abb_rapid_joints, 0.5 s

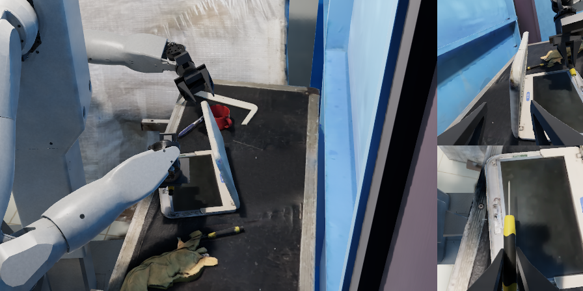R joints 1 -45 34 122 12 -37 61, 337 -78 78, 1 57 -82, 100 -1 1, 14. L joints -17 36 -2 -110 17 -15 55, 436 164 178, 33 -94 -10, -90 -28 -34, 52. Camera 384 -1293 1139, 5 79 -62, 100 -7 0
T_ROB_R: MoveAbsJ [0.6,-45.3,34.2,122.3,11.7,-37.3,61.1], vmax, fine, tool0;
T_ROB_R: g_MoveTo 14.2;
T_ROB_L: MoveAbsJ [-16.8,36.3,-2.4,-109.8,17.3,-15.5,55.0], vmax, fine, tool0;
T_ROB_L: g_MoveTo 51.5;

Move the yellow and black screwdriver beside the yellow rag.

T_ROB_R: MoveAbsJ [11.4,-52.1,25.7,125.6,8.2,-33.0,58.7], vmax, fine, tool0;
T_ROB_R: g_MoveTo 0.0;
T_ROB_L: g_MoveTo 52.8;
